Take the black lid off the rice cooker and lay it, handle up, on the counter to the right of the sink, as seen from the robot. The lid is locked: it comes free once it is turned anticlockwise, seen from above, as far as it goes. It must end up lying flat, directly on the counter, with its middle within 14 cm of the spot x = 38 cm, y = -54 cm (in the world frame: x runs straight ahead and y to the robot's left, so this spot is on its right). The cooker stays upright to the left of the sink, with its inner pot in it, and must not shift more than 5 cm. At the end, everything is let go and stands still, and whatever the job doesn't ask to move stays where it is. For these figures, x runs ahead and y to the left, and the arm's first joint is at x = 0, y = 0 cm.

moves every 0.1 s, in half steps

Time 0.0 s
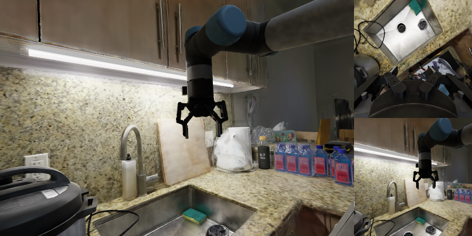C499 R517516373500600498600500509085

R492500496500502500477
R482498494500504500477
R458496483500510500479
R439494475501514502495
R409494464501520502500
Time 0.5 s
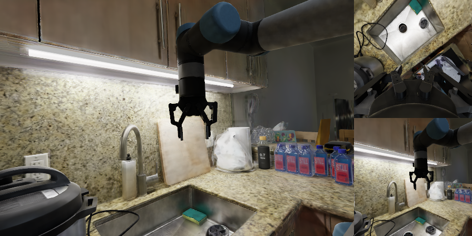C499 R509515370499600499600501501062

R392492456501524502500
R377492450501528502500
R373492448501530502500
R370494448501530502500
R370494448501530502500
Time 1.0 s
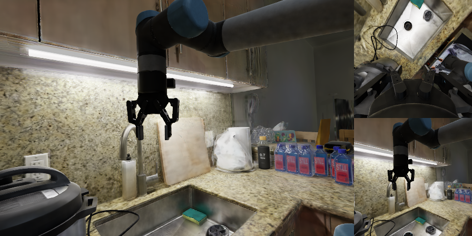C499 R481512359498600501598502479062

R373494448501530502500
R373496448501530502500
R373498448501530502500
R370498448501530502500
R372498447503530500500
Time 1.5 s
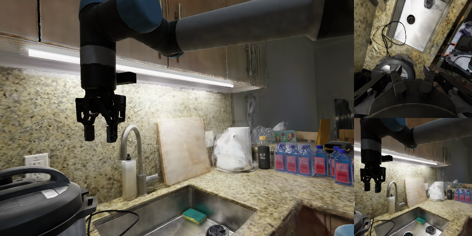C499 R451511347496600503590505456062

R372500447503530500500
R376502449503528500500
R378504452503528500500
R399504458502522499500
R417506464502520499500
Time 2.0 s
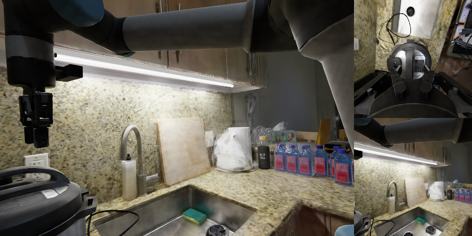C499 R425510337496600506578507438062

R447506476499512498500
R463506483502510499500
R485506491
R495506494
R500506497
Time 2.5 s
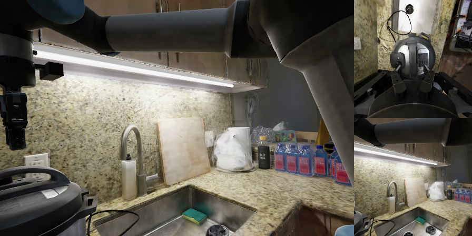C499 R418510335497600507575507434062

R500506497
R500506497
R500506497
R502504499
R502504499
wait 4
R500508500499498498500
R497514500499496498500
R496534501499494498500
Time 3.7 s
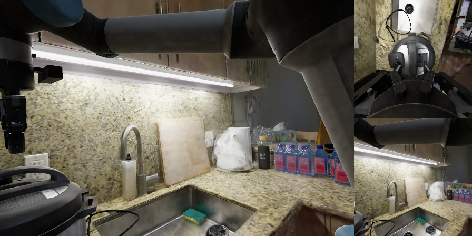C499 R418512334498600506576506435062

R494550502500492500500
R494556502500494500500
R495548504
R497532503
R500522503
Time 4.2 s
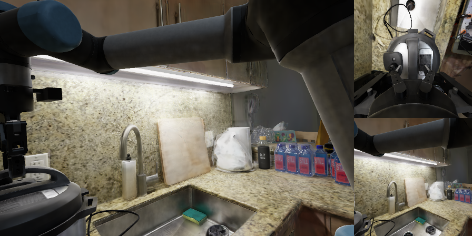C499 R417523334498600506578506438062

R500508503
hold
R500496503
R500496503
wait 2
R500498503498498501465
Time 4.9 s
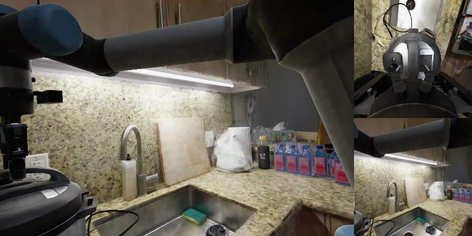C499 R417524335498600506578506438061

R500498503498498501465
R500498503500500500467
R500498500501500502483
R500498500500494500500
R500500500500486500500
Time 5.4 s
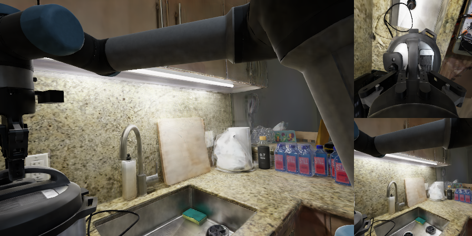C499 R417524335497600506579506440027

R498500501502470499500
R498502501502458499500
R498500501502446496500
R498500501502440496500
R498500501502438496500
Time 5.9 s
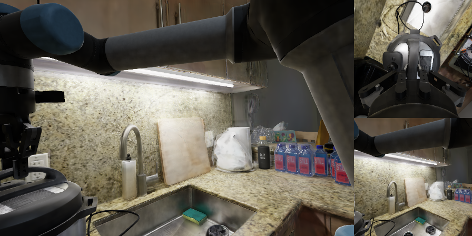C499 R418523335497600506596504472027

R497502500502436496500
R497502500502442496500
R496502501502446496500
R497502500502462499473
R497502500500472500473
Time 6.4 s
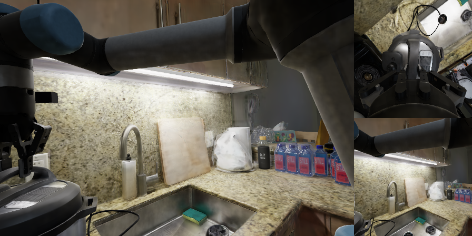C499 R418523335497600506599502512027

R497500500500488500473
R496498501
R496490501
R497482500500498500475
R497466500500498500475
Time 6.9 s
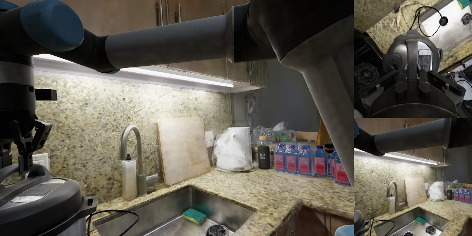C499 R418521335497600506599502516025

R497458500500498500475
R496462501
R496474501
R497488500
R497494500
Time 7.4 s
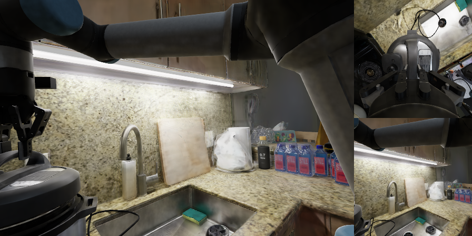C499 R418515335497600506599502516025

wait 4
R507500505500502500490
R514500511500504500490
R538500528500510500490
R556496540501514502490
R585494560501522502490
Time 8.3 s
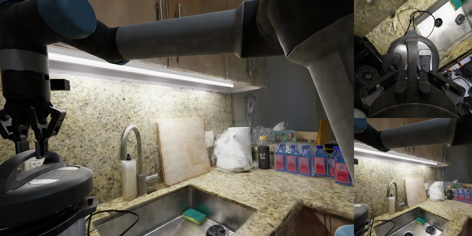C499 R425515340498600506600501510025

R601494570500526503490
R618494582498530501490
R623494585501532502490
R624496590501532502490
R624500590501532502490
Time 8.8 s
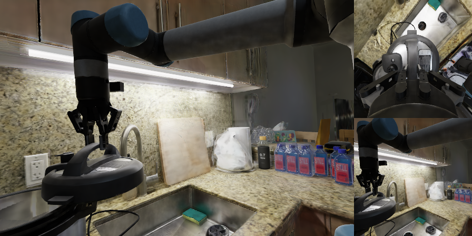C499 R451515359499600507599502486025

R623502591500530500490
R623504591500530500490
R621508592501530502490
R621512592501530502490
R620514593501528502490
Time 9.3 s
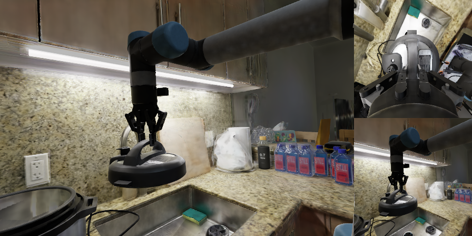C499 R479517380501600507593502463025

R621516595500526500490
R618518595500526500490
R617522596500526500490
R615524597501526502490
R615526597501526502490
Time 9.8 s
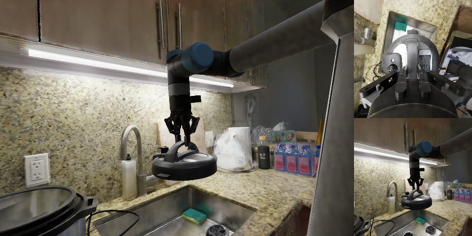C499 R506522402502600506583501445025

R614526596501524502490
R614528596500524500490
R615530594500522500490
R615530594500522500490
R617532593500520500490
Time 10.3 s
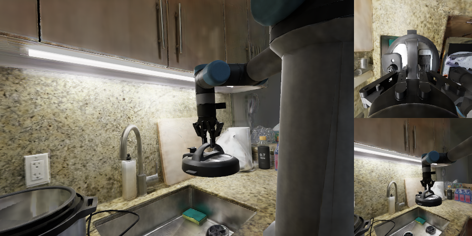C499 R532529424503600506572502431025

R617532596500518500490
R617532596500516500490
R617530596501516502490
R617530593501516502490
R620528593501516502490
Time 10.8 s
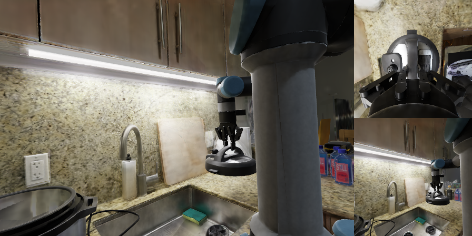C499 R559536445504600505562502422025

R620530593500514500490
R620530593500514500490
R618532592502512499490
R621532592502512499490
R615550587502512499490
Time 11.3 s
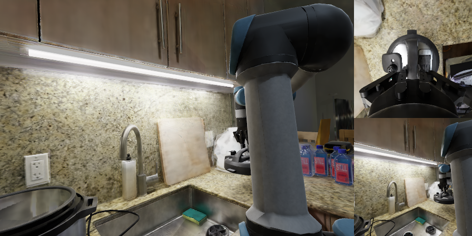C499 R586543466505600505554502416025

R611566583500512500490
R587588563500508500490
R569598550500506500490
R541592528
R528580519
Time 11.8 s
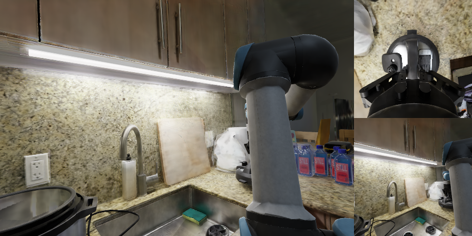C499 R602562478505600504549501413025

R513554507
R508540504
R506524501
R504522499
R504514499
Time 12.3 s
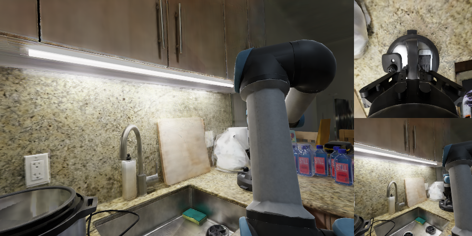C499 R603569479505600505549502413025

R502508499
R500500500
R500500500
R500496500
hold
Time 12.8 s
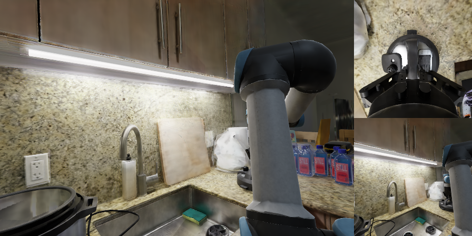C499 R603569479505600504549501413025

hold
hold
R500498500502500499540
R500496500502500499540
R499490498500500500540
R499484498500500500540
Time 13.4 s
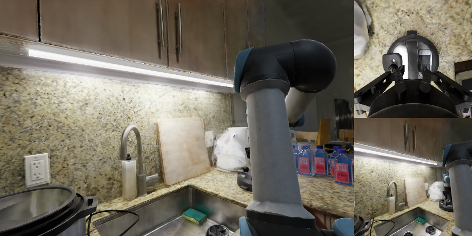C499 R603568479505600505549501413053

R496464498500500500537
R496450498500500500525
R495428497500500500513
R495418494
R493420495
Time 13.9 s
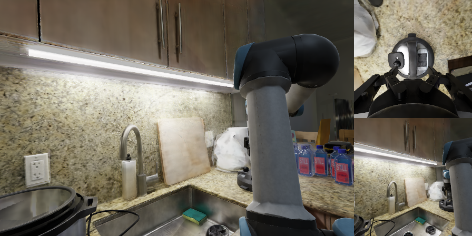C499 R603555478505600505549502413085

R493430495
R495454497
R497468497
R496486498
R497490500
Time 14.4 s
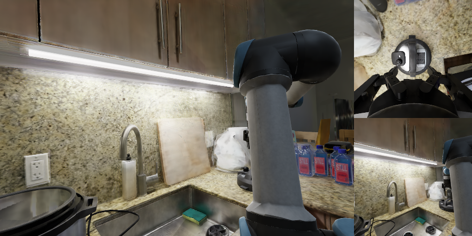C499 R602547478505600505549502413085

R497496500
R499496498
hold
hold
hold
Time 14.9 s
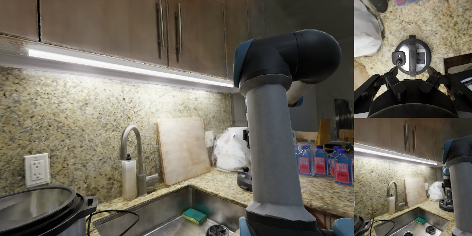C499 R602546478505600505549502413085

hold
hold
hold
hold
hold
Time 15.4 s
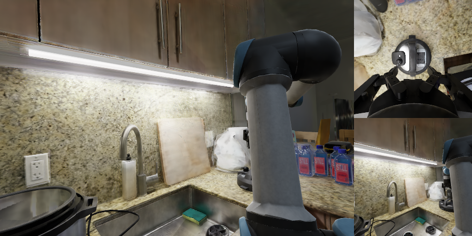C499 R602546478505600505549502413085

hold
hold
hold
hold
hold
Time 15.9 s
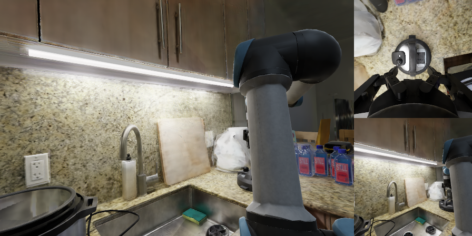C499 R602546478505600505549502413085

done
